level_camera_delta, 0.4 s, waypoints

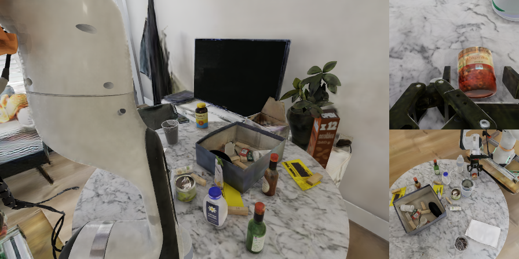R -212 550 316, -15 64 75, 98 0 20, 67. Camera 578, -3 48 88, 100 6 0

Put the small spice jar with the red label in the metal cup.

R500500500500500500459
